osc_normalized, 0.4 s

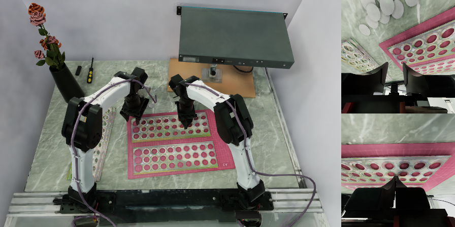R 331 -86 20, -1 -1 -100, 8 -100 1, 0. L 342 150 56, 7 -2 -100, -35 -94 0, 44. Camera -170 6 949, 52 -2 -85, -2 -100 1

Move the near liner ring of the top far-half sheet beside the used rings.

[0.000, 0.000, 0.000, 0.000, 0.000, 0.000, 1.00, -0.218, -0.045, -0.087, 0.014, 0.016, -0.008, -0.04]
